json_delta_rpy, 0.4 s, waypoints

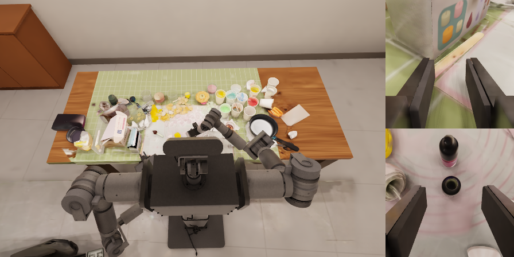R 425 -16 100, 35 17 -92, 45 -89 0, 36. L 314 332 18, 80 48 -36, 54 -84 8, 20. Camera -170 -6 1255, 48 1 -88, -2 -100 -2

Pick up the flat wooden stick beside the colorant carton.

{"right": {"position": {"x": 0.0, "y": -0.1, "z": -0.2}}, "left": {"position": {"x": -17.2, "y": 0.1, "z": -1.0}, "rotation": {"roll": -0.2, "pitch": 1.0, "yaw": 0.0}, "grip": 0.26}}
